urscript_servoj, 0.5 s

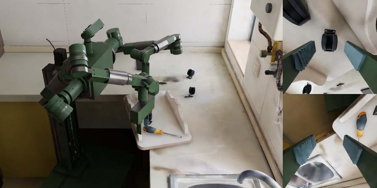R joints 49 76 -46 -97 139 65 -117, 385 -248 168, 0 0 -100, 21 98 0, 59. L joints -13 89 -6 -111 -105 91 -6, 298 65 93, -1 1 -100, -97 25 1, 62. Camera 775 -1443 1226, -26 78 -56, 95 31 0
servoj([0.8534, 1.3208, -0.7988, -1.6917, 2.4266, 1.1289, -2.0498]) # right
rq_move(80) # right
servoj([-0.2319, 1.5534, -0.1035, -1.9352, -1.8321, 1.5906, -0.1095]) # left
rq_move(72) # left

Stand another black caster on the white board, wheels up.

rq_move(81) # right
servoj([-0.2811, 1.5576, -0.1528, -1.9040, -1.8933, 1.6263, -0.0958]) # left
rq_move(71) # left
